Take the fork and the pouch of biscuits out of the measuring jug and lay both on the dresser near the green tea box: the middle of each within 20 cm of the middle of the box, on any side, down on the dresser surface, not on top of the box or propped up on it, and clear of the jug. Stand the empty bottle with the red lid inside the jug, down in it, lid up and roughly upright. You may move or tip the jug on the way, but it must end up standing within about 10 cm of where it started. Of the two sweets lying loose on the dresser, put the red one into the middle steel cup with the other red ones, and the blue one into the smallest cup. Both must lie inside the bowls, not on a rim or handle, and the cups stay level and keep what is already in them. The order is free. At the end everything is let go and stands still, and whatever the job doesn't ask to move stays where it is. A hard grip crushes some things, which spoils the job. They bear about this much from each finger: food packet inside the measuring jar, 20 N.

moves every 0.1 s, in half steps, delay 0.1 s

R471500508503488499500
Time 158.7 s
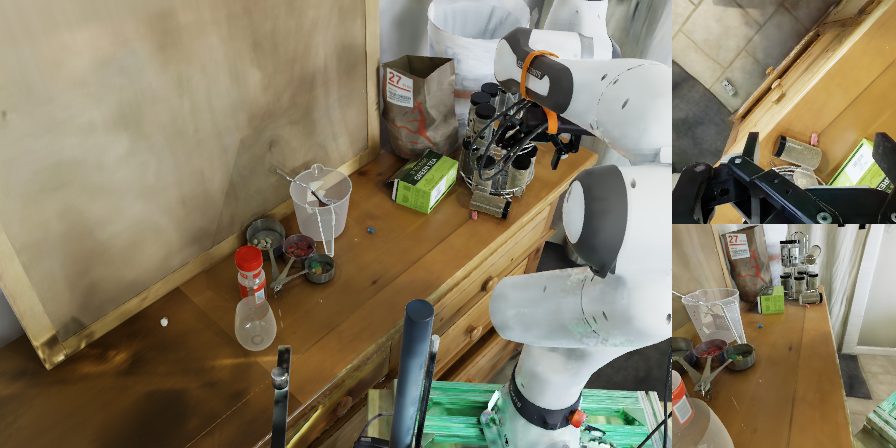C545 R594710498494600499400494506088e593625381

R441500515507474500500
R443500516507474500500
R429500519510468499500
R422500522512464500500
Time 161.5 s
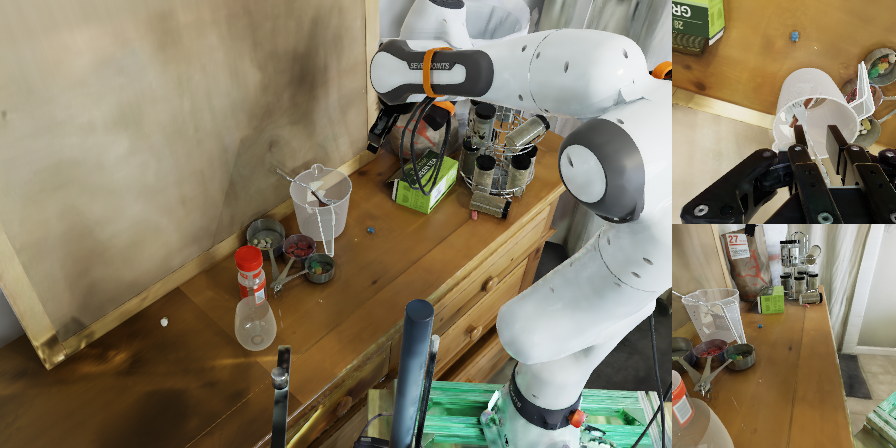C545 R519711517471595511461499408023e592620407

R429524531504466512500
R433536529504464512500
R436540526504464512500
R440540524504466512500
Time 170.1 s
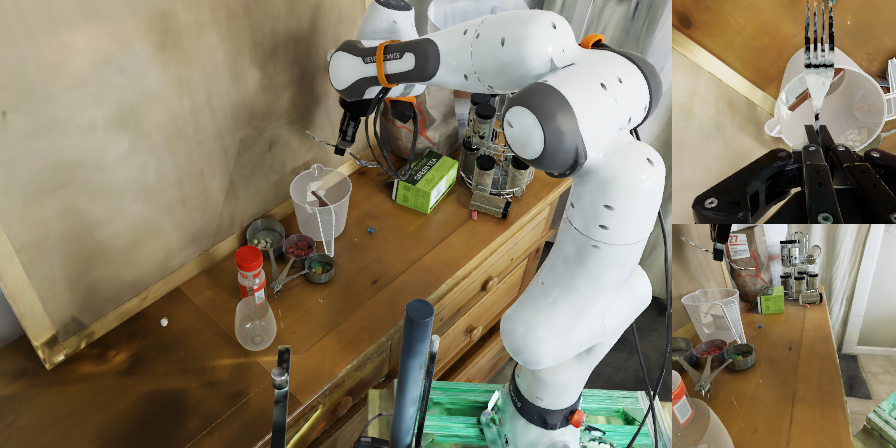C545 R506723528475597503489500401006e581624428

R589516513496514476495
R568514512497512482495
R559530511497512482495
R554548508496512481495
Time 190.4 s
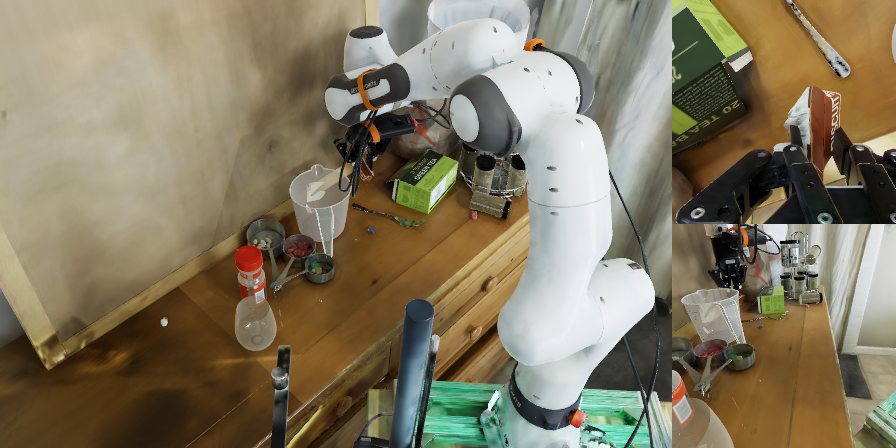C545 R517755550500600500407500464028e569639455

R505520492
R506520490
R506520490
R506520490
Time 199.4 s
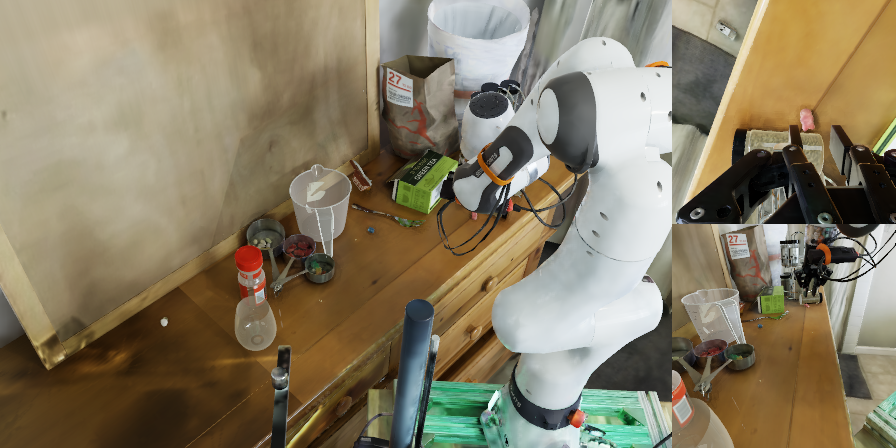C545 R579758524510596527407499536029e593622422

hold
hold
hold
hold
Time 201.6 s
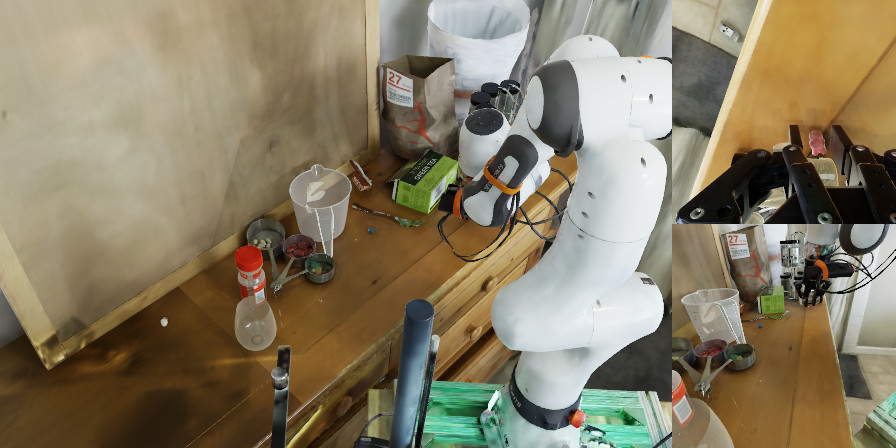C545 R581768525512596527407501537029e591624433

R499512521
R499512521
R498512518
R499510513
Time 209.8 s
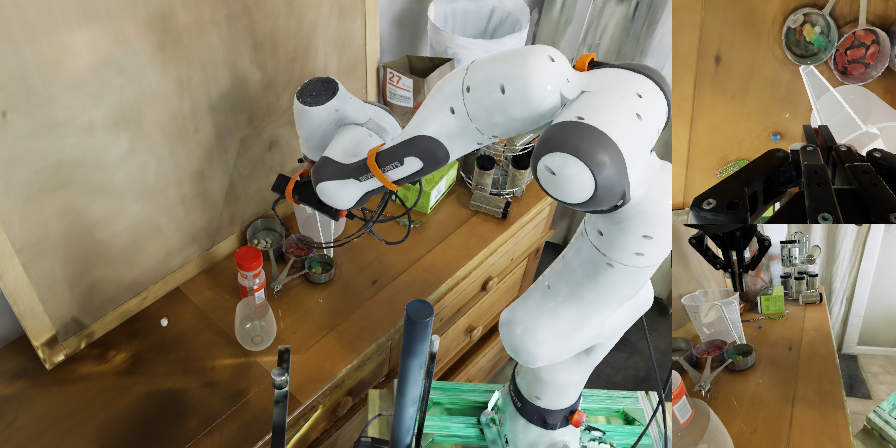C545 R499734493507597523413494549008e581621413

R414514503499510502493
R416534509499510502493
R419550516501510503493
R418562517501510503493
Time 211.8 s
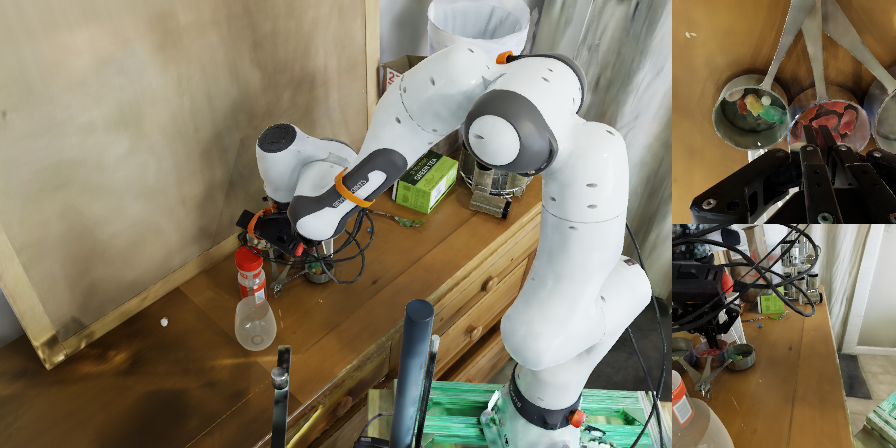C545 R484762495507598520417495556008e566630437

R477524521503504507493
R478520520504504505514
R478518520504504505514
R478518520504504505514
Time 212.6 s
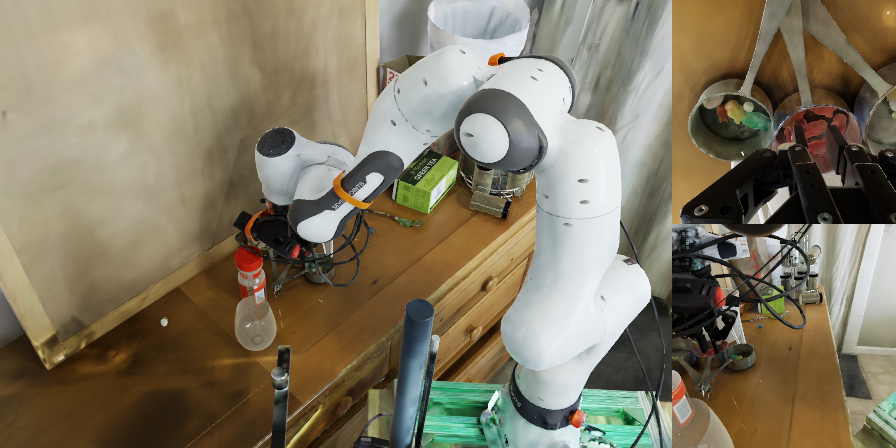C545 R481765498505598521418492557022e564633440

R498496499
R501494498
R504494498
R506496499
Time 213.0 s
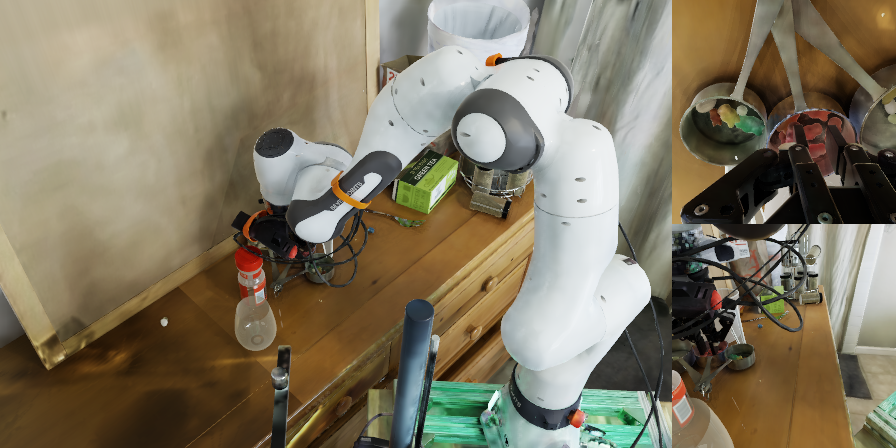C545 R481765498505598521418492557022e563633441

R506496499
R506496499
R506496499
R506496499
R506496499
R506496499
R507496497
R507498497
R507500497
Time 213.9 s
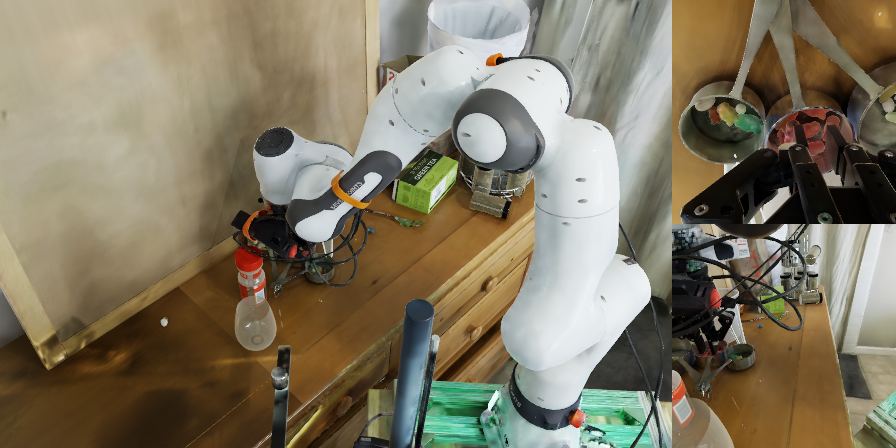C545 R481764498505598521418491557022e564633440

R507500497
R505500496
R504500498
hold
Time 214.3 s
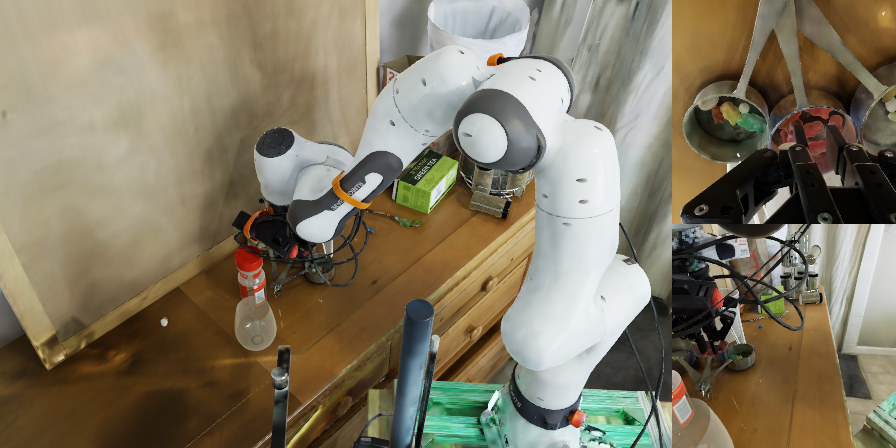C545 R481765498505598521418492557022e564633440

hold
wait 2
R498466492497502501500
R496432483496504502500
R498388477491510504500
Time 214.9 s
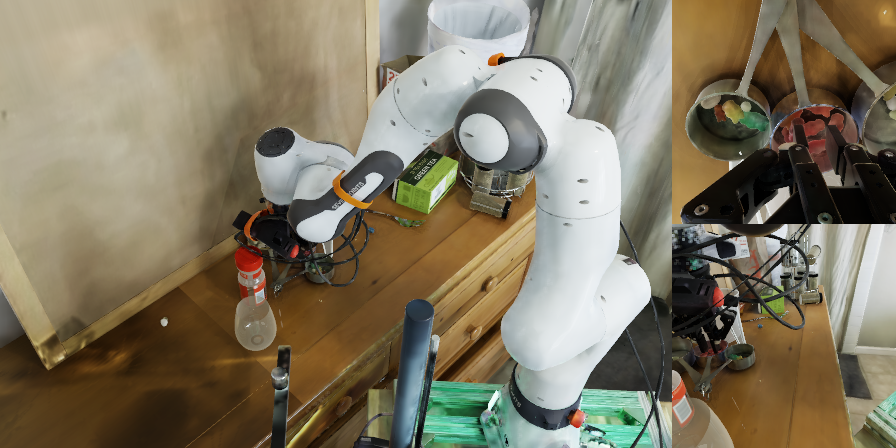C545 R481762497505598521419492558022e566631437

R501358472487514506500
R528350489484516507500
R552354507483516508500
R571394526485514509512
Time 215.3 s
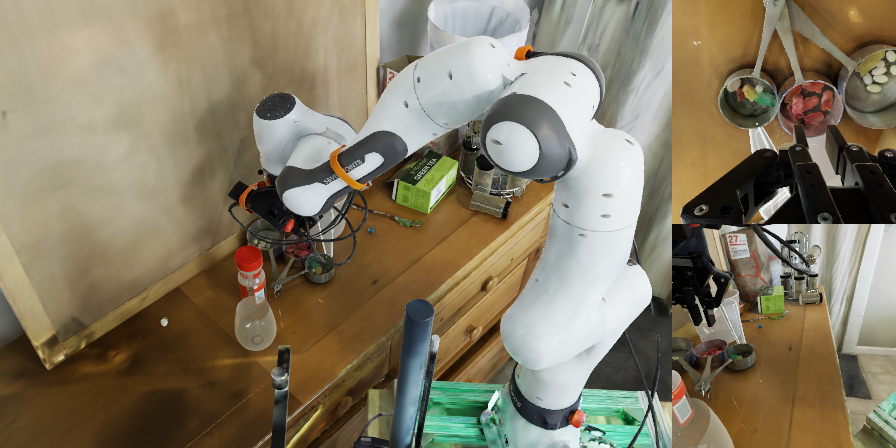C545 R484741495504599515425494566022e572626428

R578432537485512509512
R580464538486510508510
R557488526489506507500
R554500527489506507500
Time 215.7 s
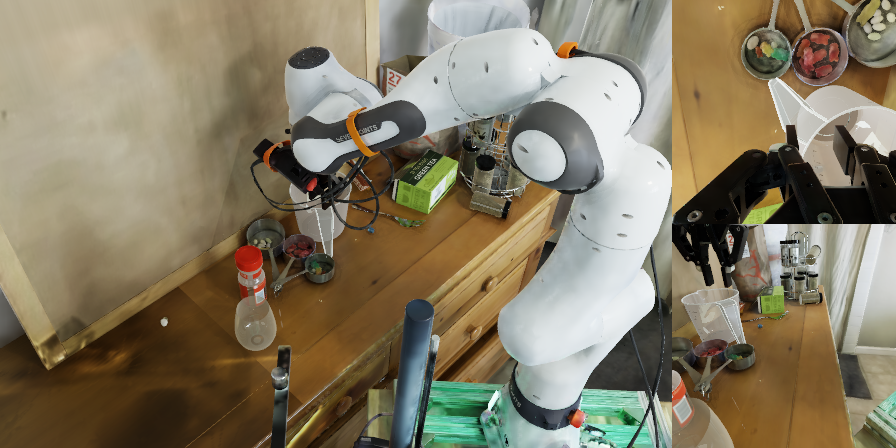C545 R497732501502600509430495571034e578623422

R557506529489508507500
R568508538487510509500
R554506531490506508500
R554514534490506508500
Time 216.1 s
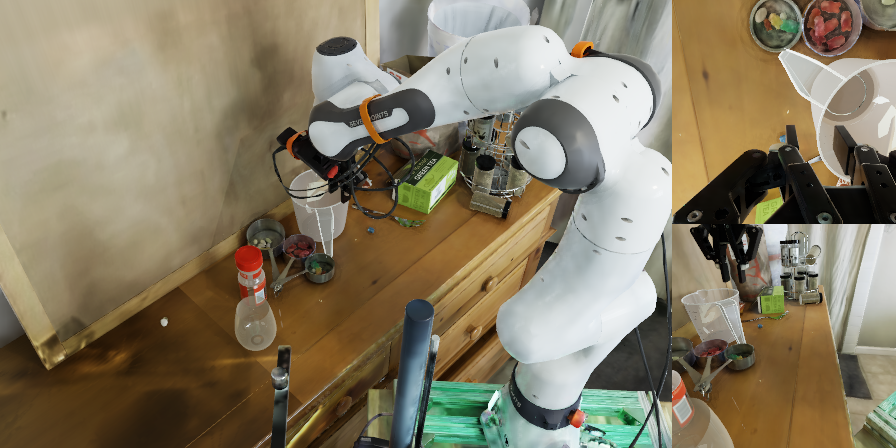C545 R507733507500600505434497575034e581622421

R553522536490508508500
R560530540489510510500
R544526535492506509500
R537542535491508511500
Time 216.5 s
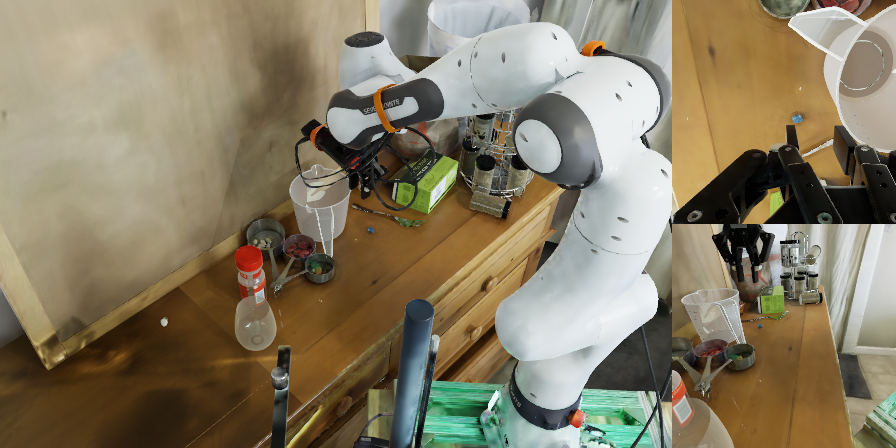C545 R517735511499600500438499578034e582622423

R529558537493508512500
R526572538492510514500
R518564535493506512500
R504564528494506510500
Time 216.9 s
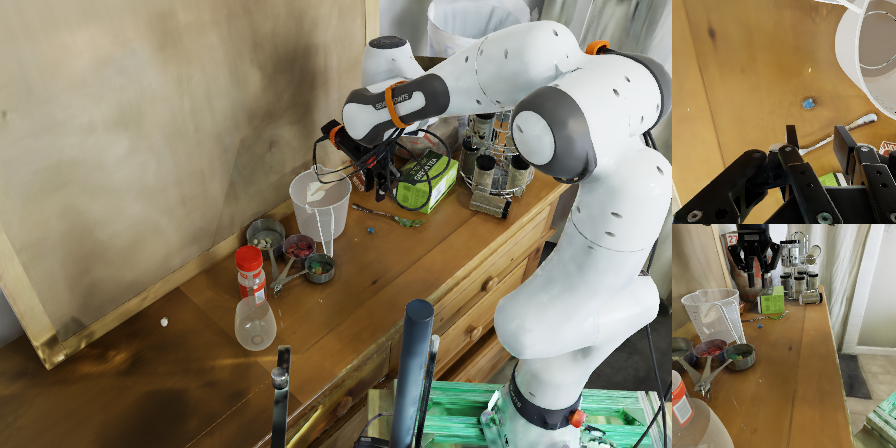C545 R524742514496600497442500581034e582623426

R490560520496506510500
R482556514496506510500
R483552513496504510500
R484544514496504510500
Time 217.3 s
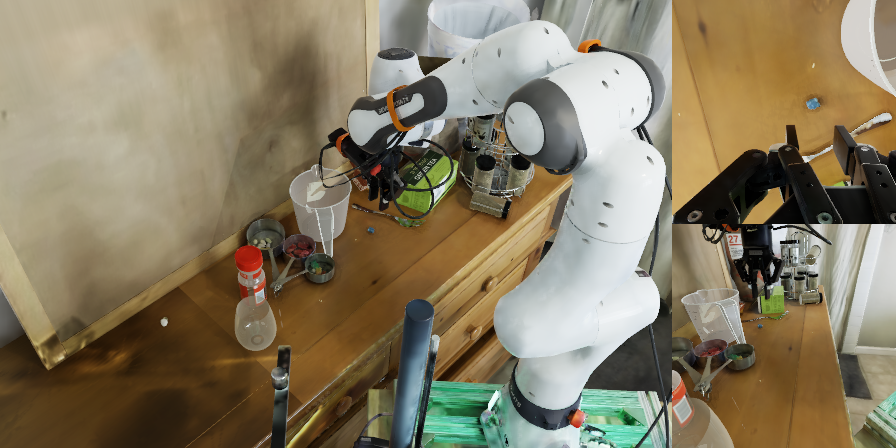C545 R524749515494600495444501583034e582624430

R486538515497504508500
R486534515497504508500
R486532515497504508500
R486532515499504506500
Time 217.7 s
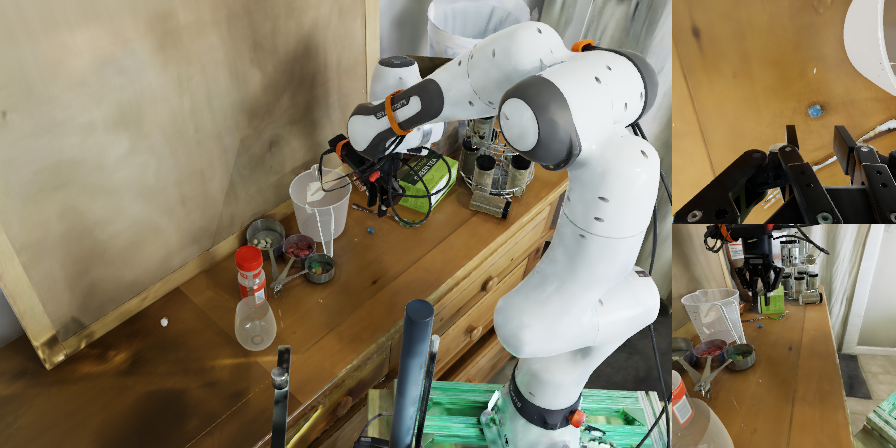C545 R524753515493599493446502584034e581625433

R489532514500504507500
R489526514500502507500
R489520514500502507500
R490514515499502506500
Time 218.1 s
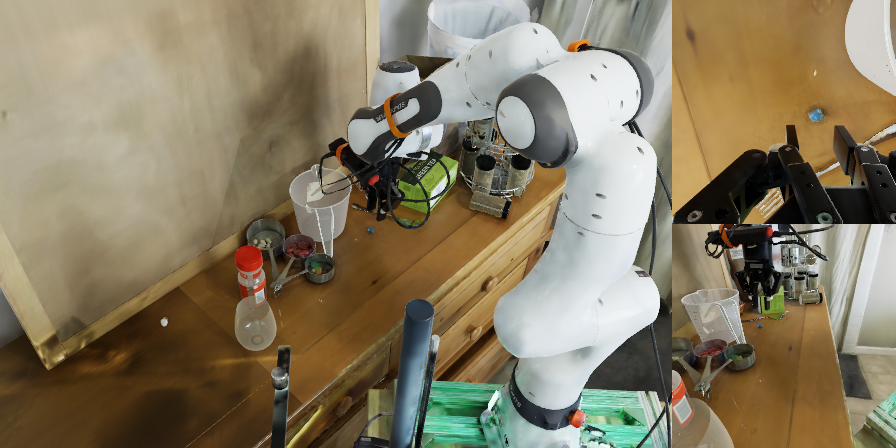C545 R523756515492599493446502584034e580626434

R490512515
R490512515
R489512514
R489510514
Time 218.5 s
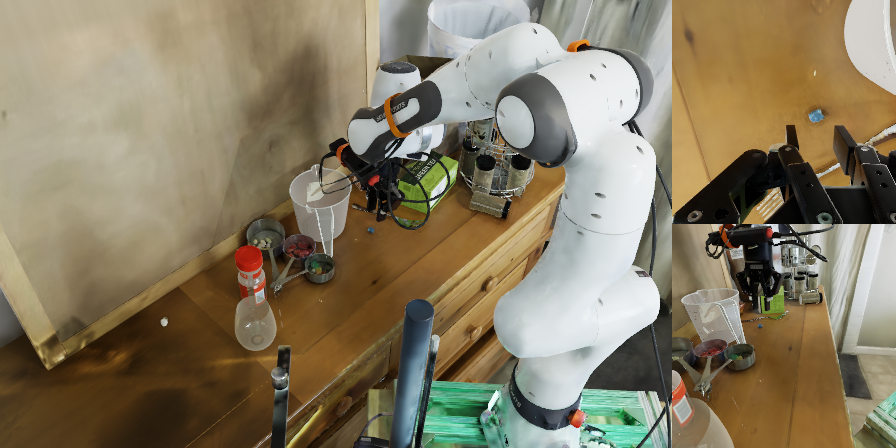C545 R523756515491599493447501585034e580626435

R491508511
R492502509
R493500507
R493496503
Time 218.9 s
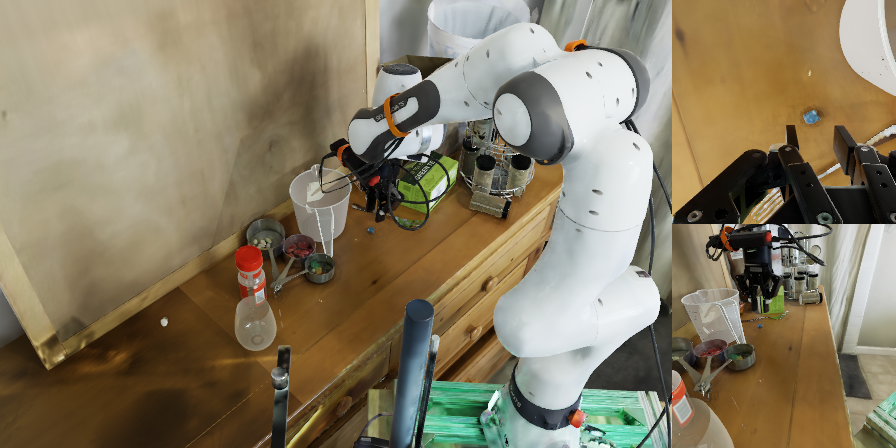C545 R523758517489599492447501585034e580627437

R496496500
hold
hold
R504500498
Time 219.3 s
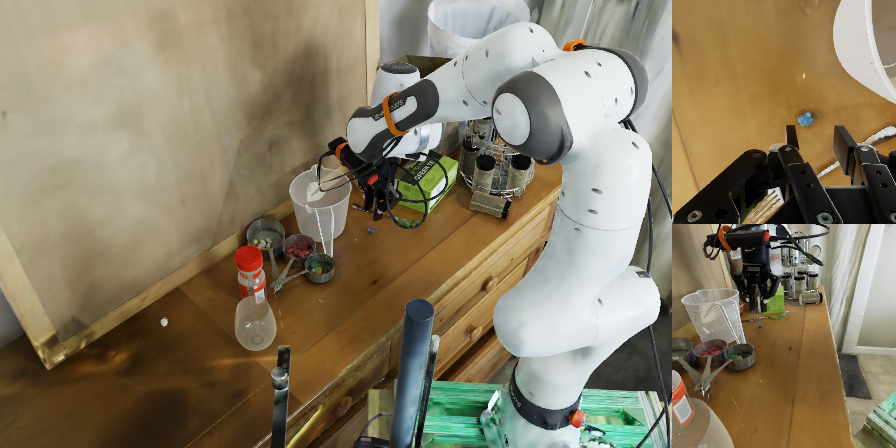C545 R522757517489599493447500585034e580627437

R504500498
R504500498
R502500497
R502500497
R502500497
R502500497
R502500497
R502500497
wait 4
R498518499
R498534499
R497542498
R494548501504500500500
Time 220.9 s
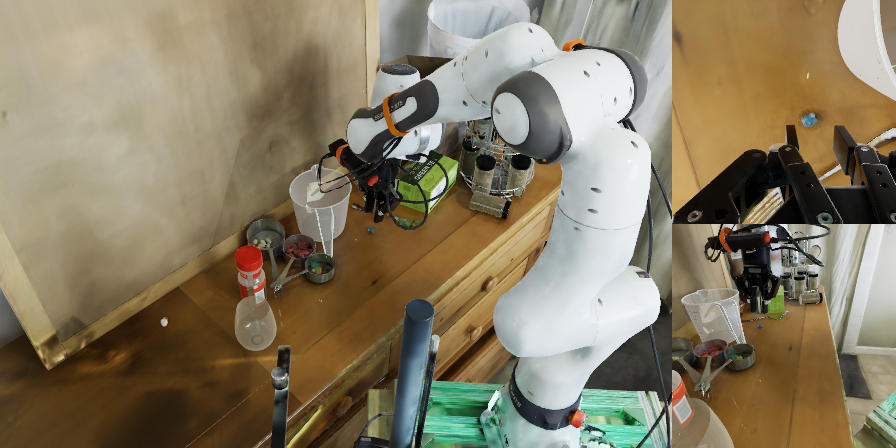C545 R522760516489599491447502585034e579627438

R493546503
R493540503
R493532503
R494528506
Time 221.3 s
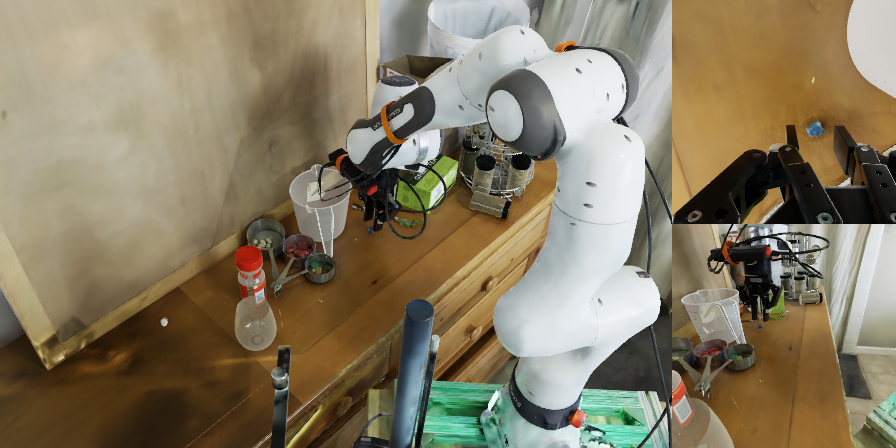C545 R522765516489599491447502585034e578629441

R494526506
R494522506
R495520504
R495516504
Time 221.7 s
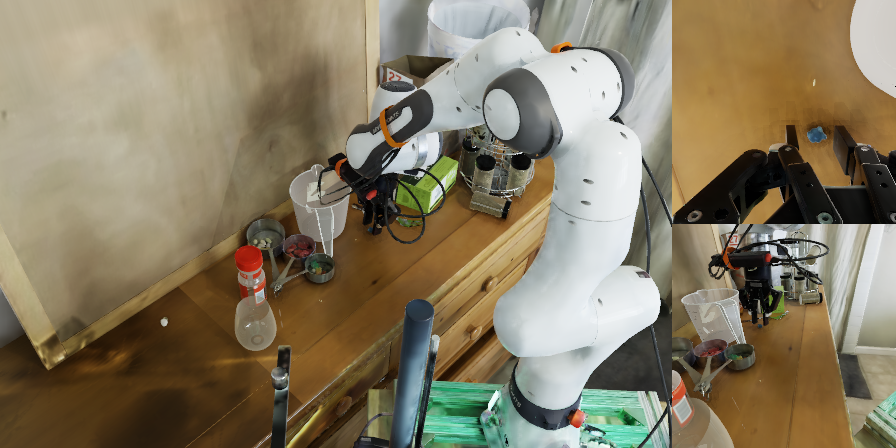C545 R521767516489599491447502585034e578630443

R497514505
R497514505506498499500
R497512505506498499500
R497510505506498499500
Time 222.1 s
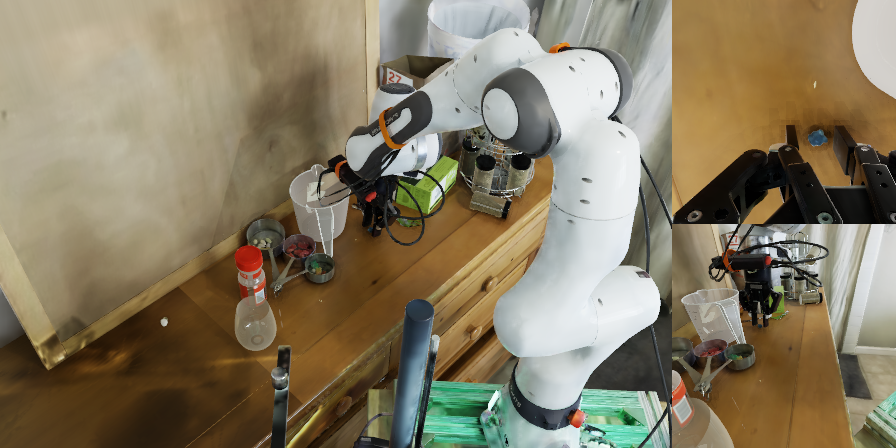C545 R521769515489599491447502585034e578630444

R496508507506498499500
R497508508506498499500
R499508506
R501506503
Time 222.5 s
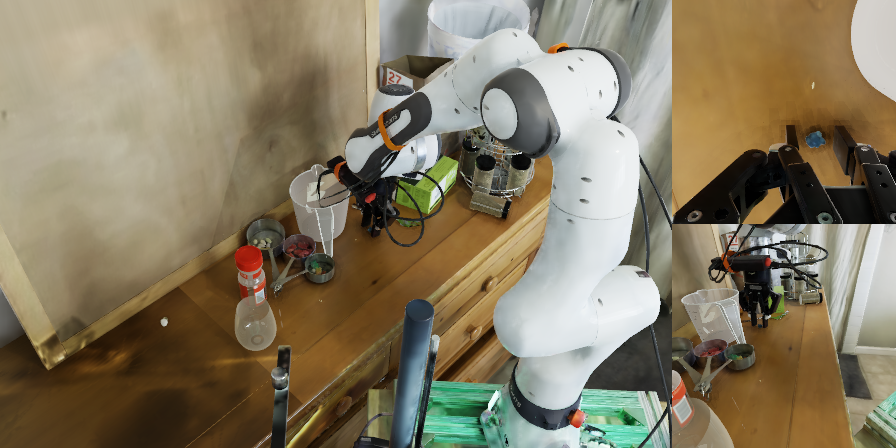C545 R521769516489599492446501584034e577630444

R502504501
hold
hold
hold
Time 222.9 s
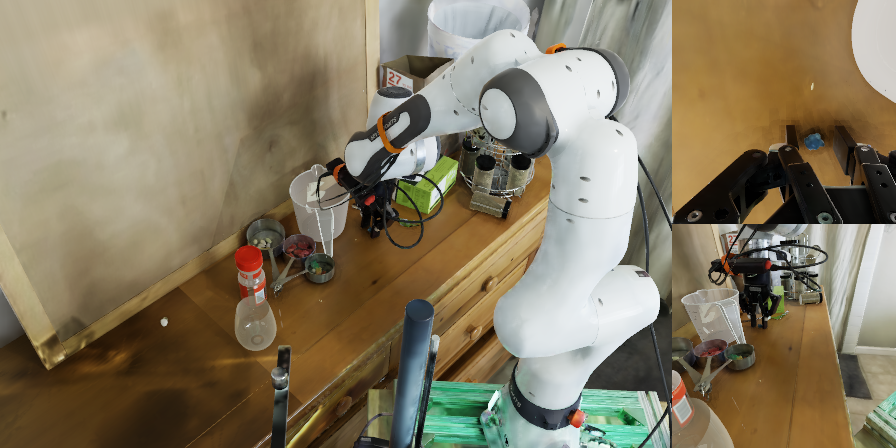C545 R521770516489599493446500584034e577631444

hold
hold
R501498498500502500467
R501498498500500500467
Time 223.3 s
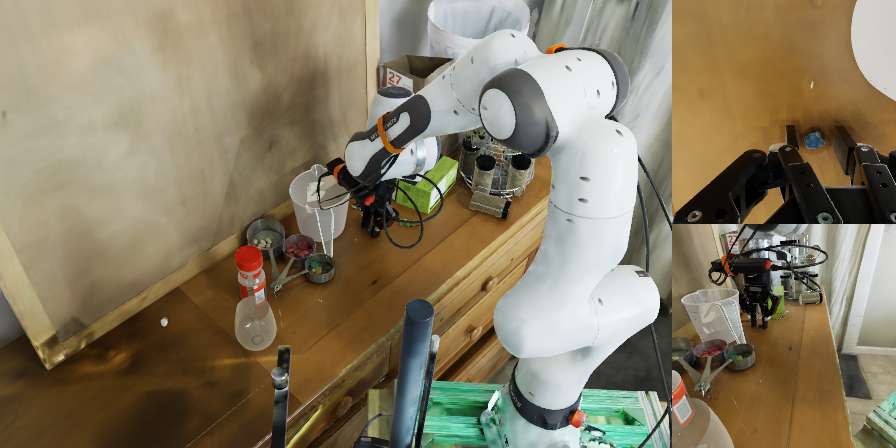C545 R521770516489599493447500585033e577631444

R501498498500500500469
R501498498500500500479
R501498498500500500488
R500498500500500500489
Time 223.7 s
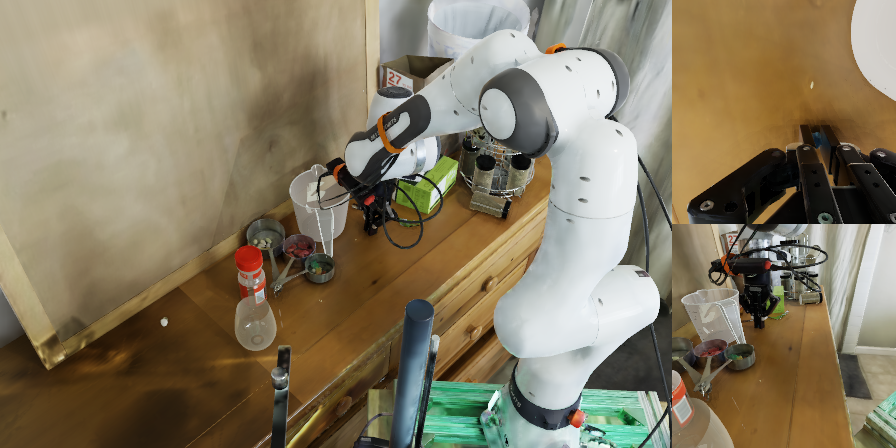C545 R521770516489599493447500585012e577630444

R500498500500500500489
R500498500500500500489
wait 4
R502480501
R505464503
R508442503
R510428499
R509440496
R505460496
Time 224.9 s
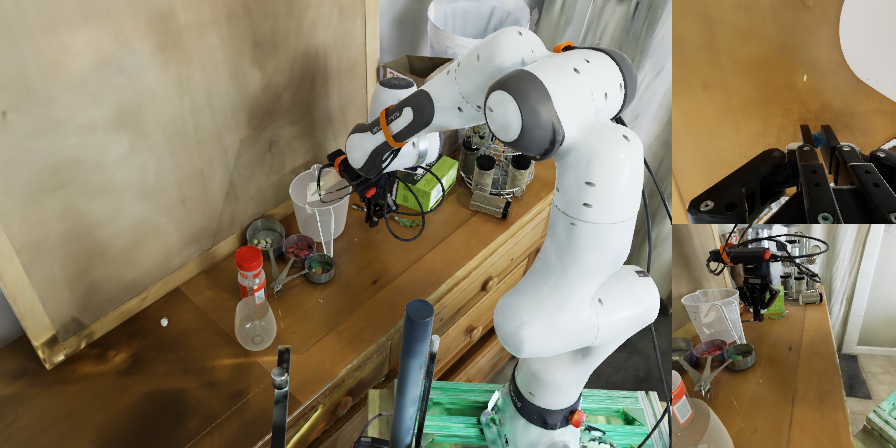C545 R521762517489599495447499585012e578628440

R503482495
R501496494
R501502494
R501502494
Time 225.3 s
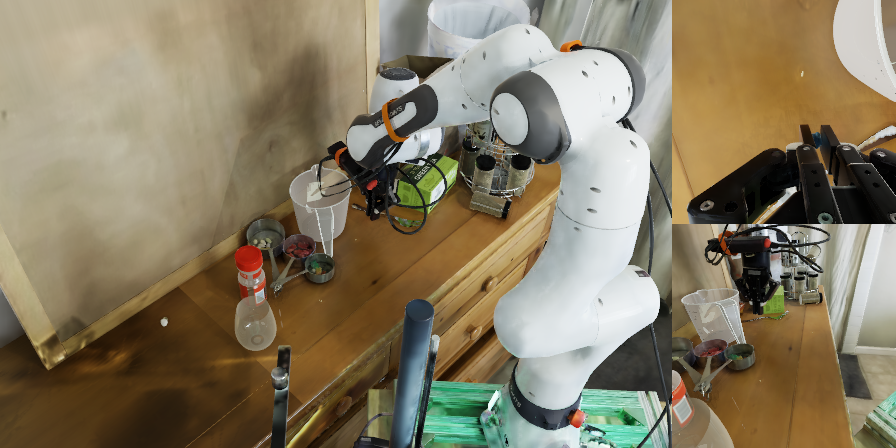C545 R522760517490599495447499585012e579627438

R500500496
hold
hold
R496498502
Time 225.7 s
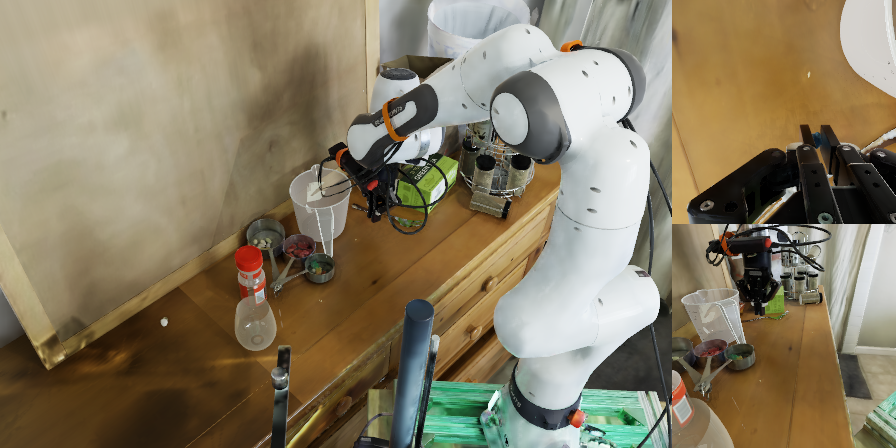C545 R522760516490599493448501585012e579627438

R495498504
R495498504
R496500502
hold
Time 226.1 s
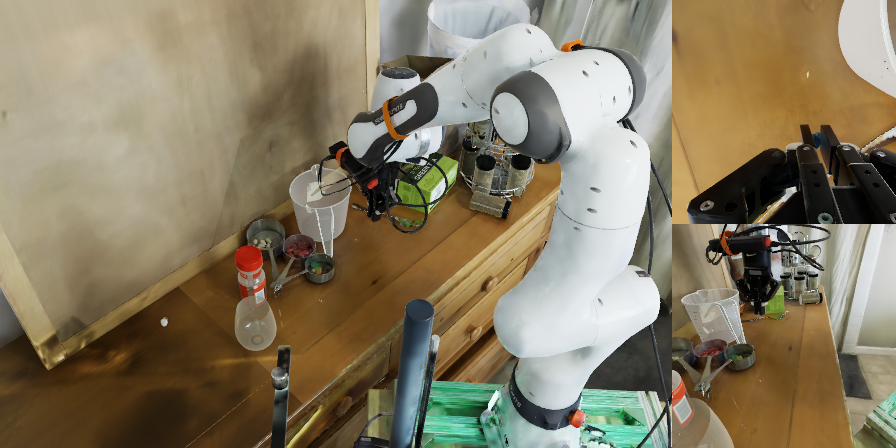C545 R522759517489599493447500585012e579627438

hold
hold
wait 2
R501480479501490498490
R504456455504480498490
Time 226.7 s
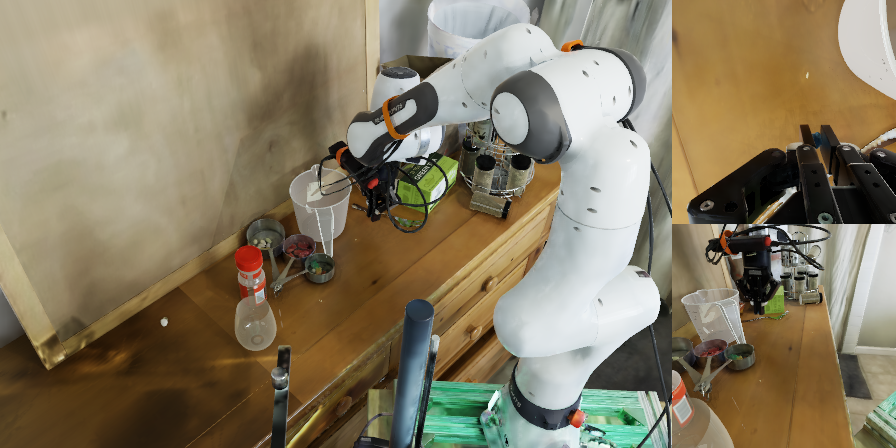C545 R522760516489599492446501584012e580627437

R501446430505472496490
R501440411508470495490
R504444396509470494490
R511460415509478494490
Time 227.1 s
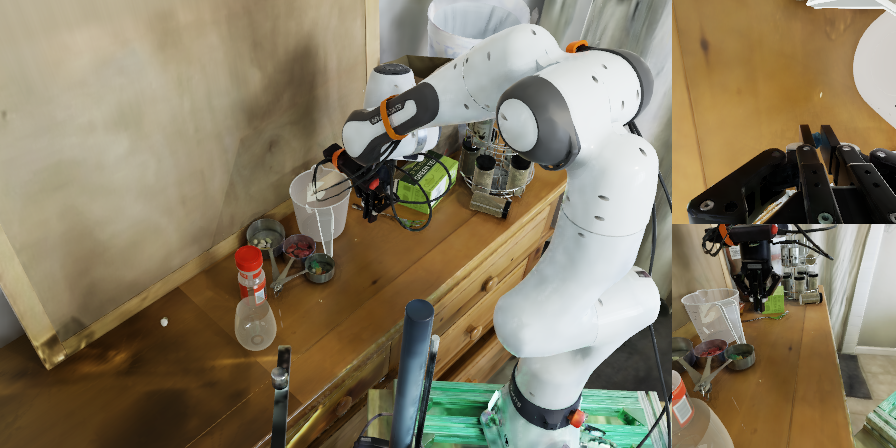C545 R519754509491599491436501576012e580625432

R498470416509478494490
R488478417509474494490
R474480413509470494490
R483484433508478495490
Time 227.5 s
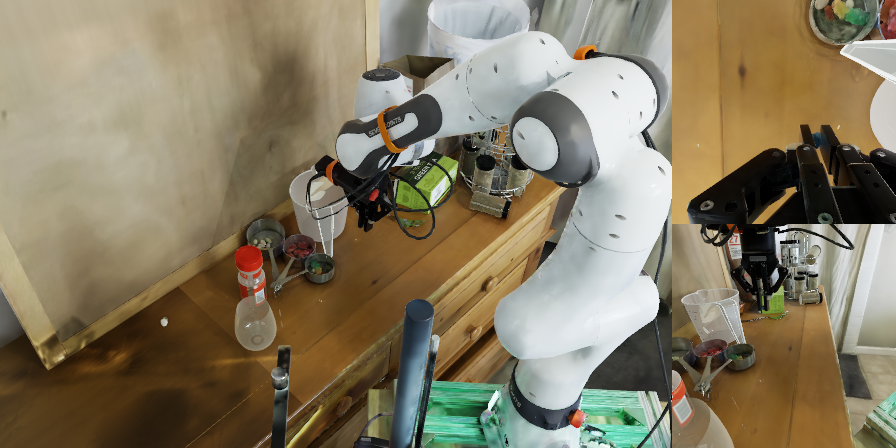C545 R515750496495600493425501566012e581622422

R470490446508478495490
R460496458509476496490
R443502460510472495490
R455504474510478495490
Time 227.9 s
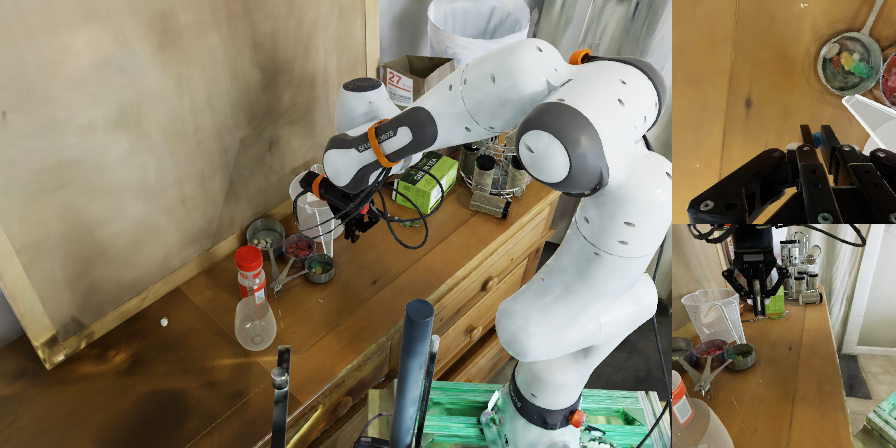C545 R508749488497600494418501557012e581622419

R445518487509476496490
R436532500509476496490
R429542508509476496490
R434542508508480498490
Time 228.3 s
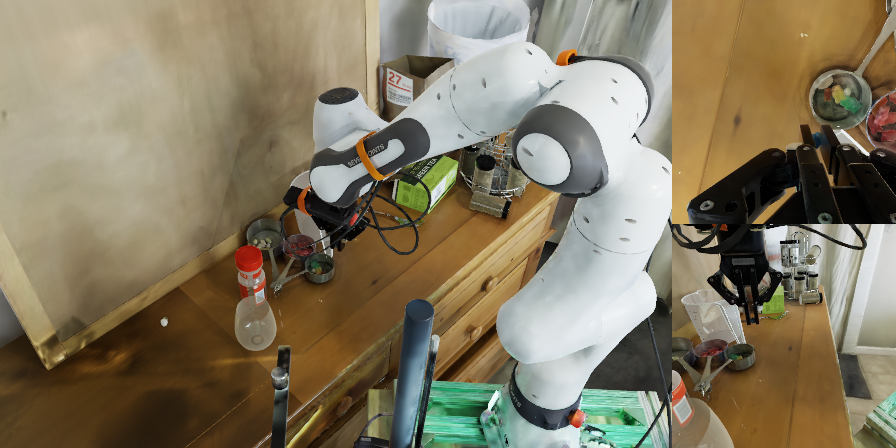C545 R502750485499600496411501546012e578623421

R449548510507486500490
R465548511507490500490
R476546511509492501490
R480540509509494501490
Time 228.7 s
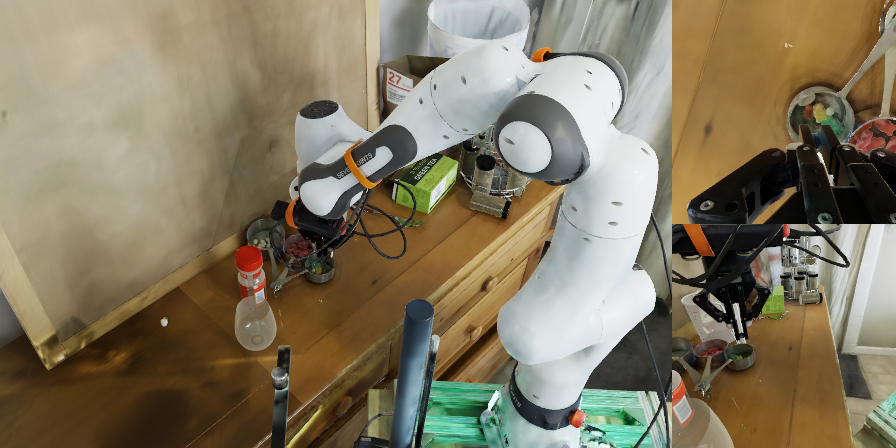C545 R495757485500600497407502537012e574625428

R481532507509496501490
R484524507507496500490
R487520506507498500490
R489520507507500500490
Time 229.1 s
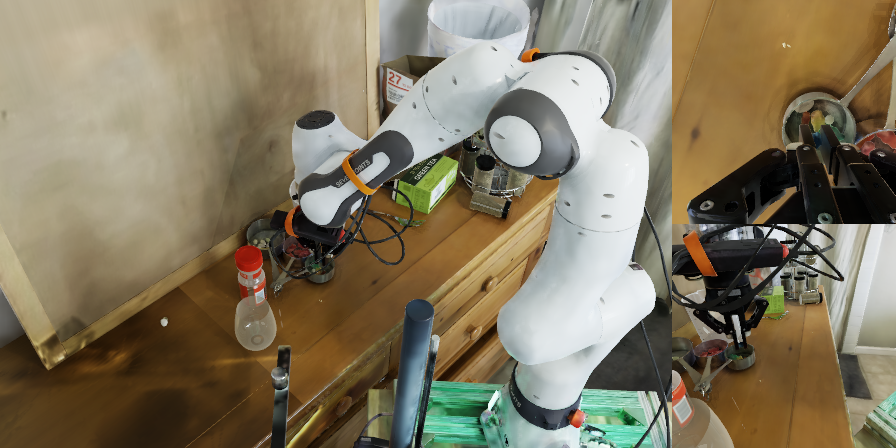C545 R494762485501600497406502534012e572627432

R489522507509502501490
R489522507509502501490
R491518506508502503490
R491512506506502501490
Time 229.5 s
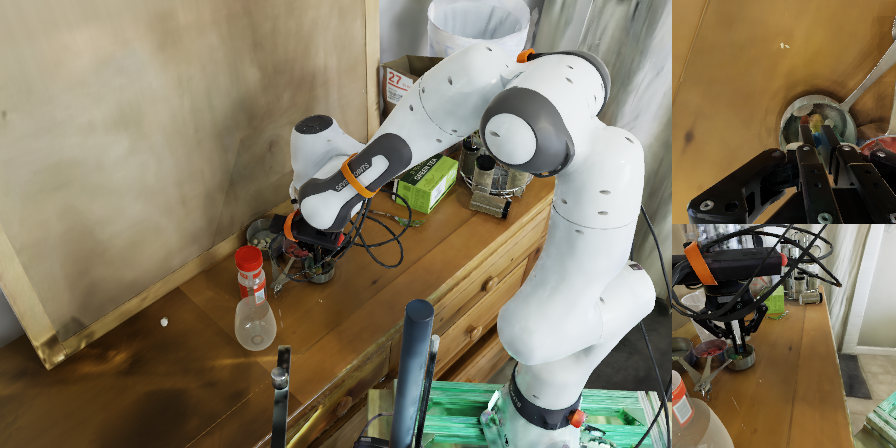C545 R494764485501600497406502534012e571627434

R493506507507502500514
R493504507507502500511
R493502507509502501511
R496504507507502500500
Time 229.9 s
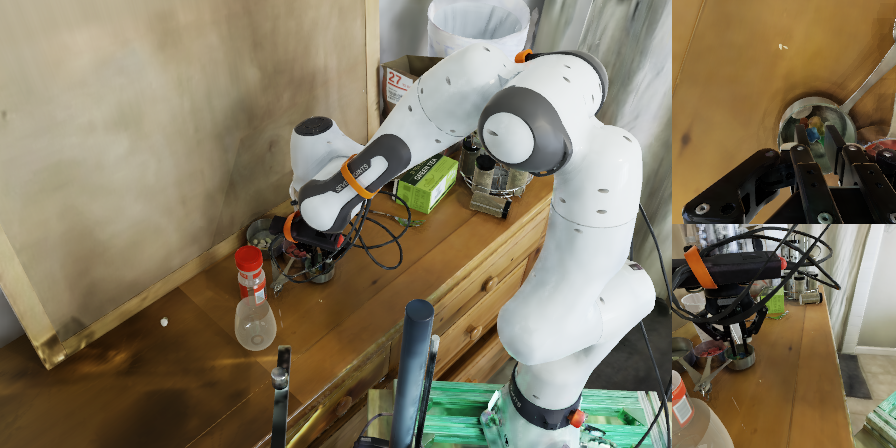C545 R493764485501600498406501534024e571628434

R495504504506502501500
R499504502
hold
R503502499
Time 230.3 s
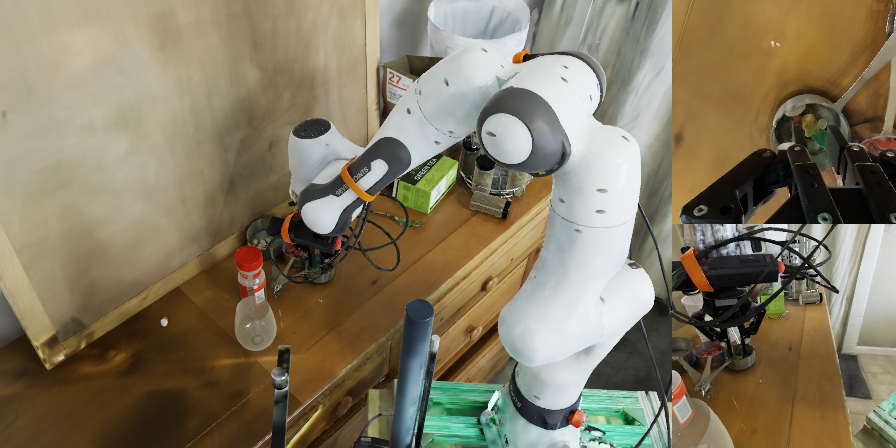C545 R492765486500600500406500535023e570628434

R504500498
R505500496
R505500496
R504500498
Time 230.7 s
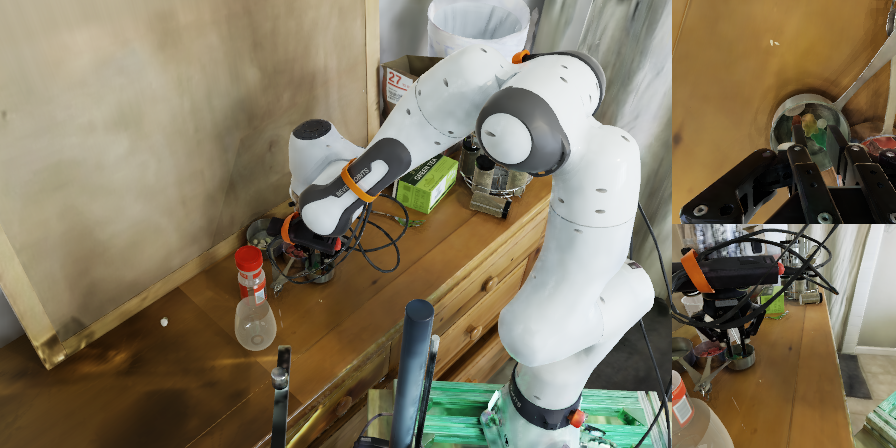C545 R493765486500600500406500535023e570628434

R503498499
R503496499
R503496499
R503496499
R503496499
R503496499
R503496499
R503496499
hold
